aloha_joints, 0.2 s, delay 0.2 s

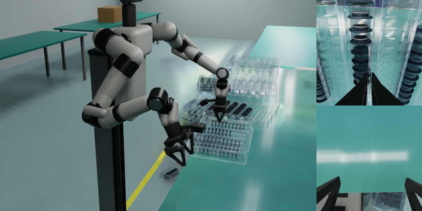R joints 21 36 33 -140 65 89 19, 411 -331 229, 46 1 -89, 1 -100 0, 89. L joints -7 70 -23 -98 -93 -60 -21, 364 390 91, 1 -1 -100, -9 100 -1, 6. Torso joints 709. Base. Camera 746 -1402 830, -36 87 -34, 92 38 0
[-0.121, 1.229, -0.395, -1.712, -1.617, -1.054, -0.365, 0.06, 0.365, 0.633, 0.568, -2.438, 1.126, 1.557, 0.337, 0.99, 0.709, 0.000, 0.000, 0.000]

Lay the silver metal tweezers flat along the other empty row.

[-0.120, 1.205, -0.372, -1.640, -1.765, -1.073, -0.221, 0.01, 0.365, 0.633, 0.568, -2.438, 1.126, 1.557, 0.337, 1.00, 0.709, 0.000, 0.000, 0.000]
